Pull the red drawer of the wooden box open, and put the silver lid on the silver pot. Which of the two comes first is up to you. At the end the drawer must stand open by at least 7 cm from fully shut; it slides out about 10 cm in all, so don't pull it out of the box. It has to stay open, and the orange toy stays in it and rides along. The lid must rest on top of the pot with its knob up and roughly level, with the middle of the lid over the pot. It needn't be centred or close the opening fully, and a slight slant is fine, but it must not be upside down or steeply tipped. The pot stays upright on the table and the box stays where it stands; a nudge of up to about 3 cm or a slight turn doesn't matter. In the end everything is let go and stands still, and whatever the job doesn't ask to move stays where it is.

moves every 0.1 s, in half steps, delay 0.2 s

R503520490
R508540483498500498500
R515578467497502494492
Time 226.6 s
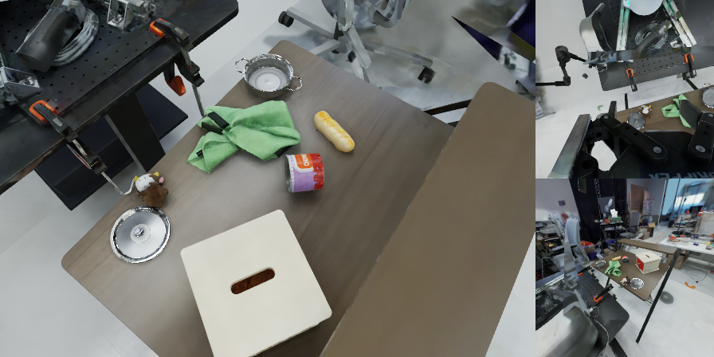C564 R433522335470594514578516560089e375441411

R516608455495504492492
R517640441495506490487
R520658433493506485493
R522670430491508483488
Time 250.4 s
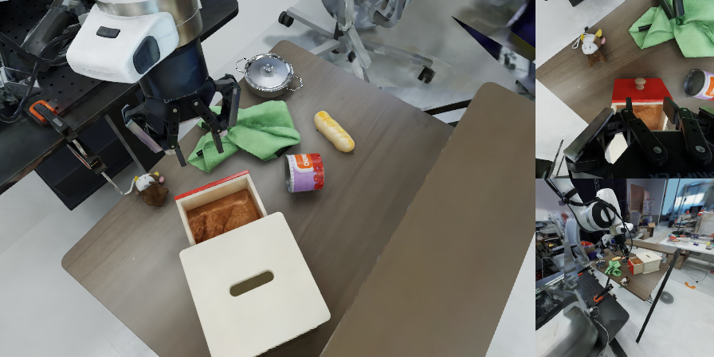C564 R480603312508597479592501539049e416459379

R494510522508498503500
R494512520508498503500
R494514518506500503500
R494514518506500503500
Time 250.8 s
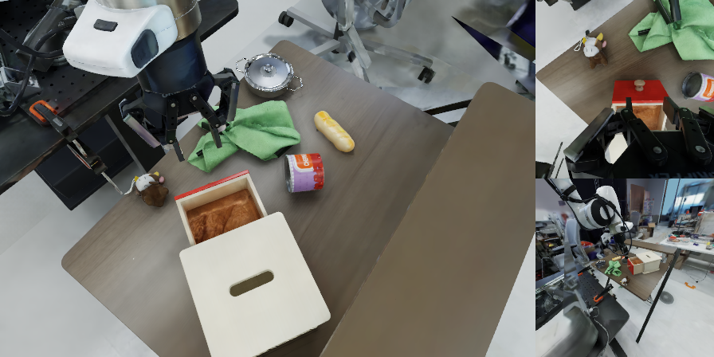C564 R480602313508598480592501540049e415458379

R494514518506500501500
R497512516
R499510510
R500506504
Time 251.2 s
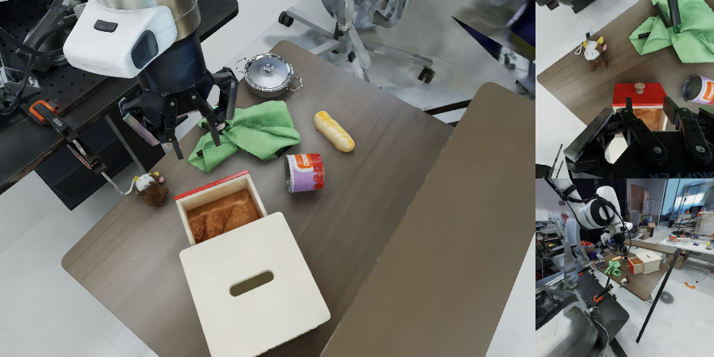C564 R479602314507598482592501540049e415458380

hold
R500502496
R500502496
R502502498
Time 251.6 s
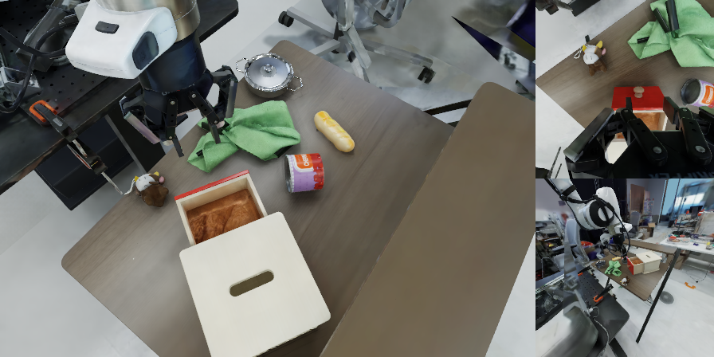C564 R479603315507598483592500540049e415458379

hold
R502502498
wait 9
R504502498
R504500498
R504500498
R504500498
hold
hold
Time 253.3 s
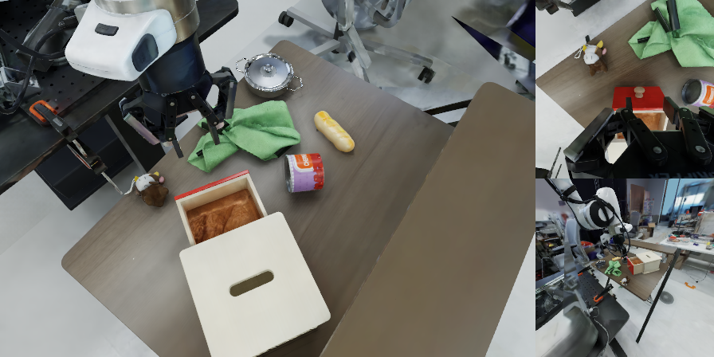C564 R479603315507598483592500540049e415458379

hold
hold
hold
hold
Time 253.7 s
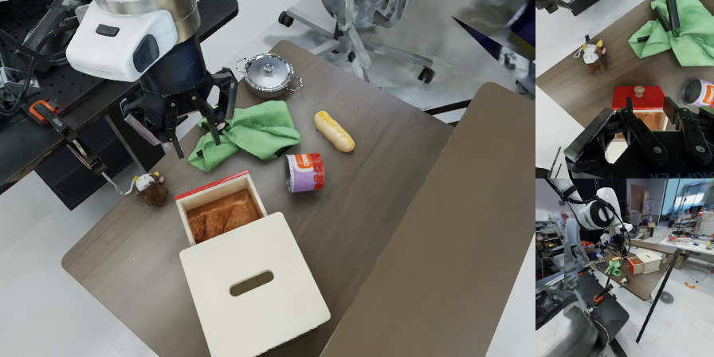C564 R479603315507598483592500540049e415458379

hold
hold
hold
hold
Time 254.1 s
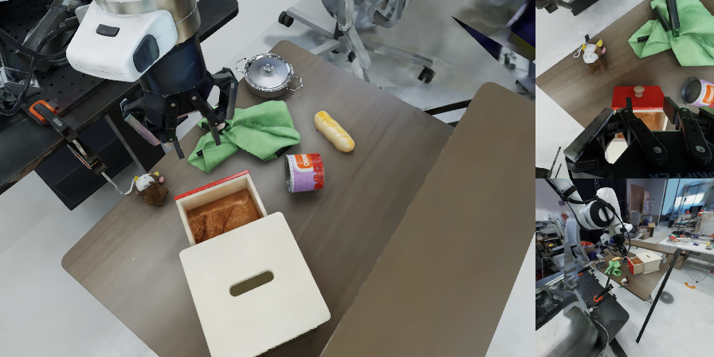C564 R479603315507598483592500540049e415458379

done
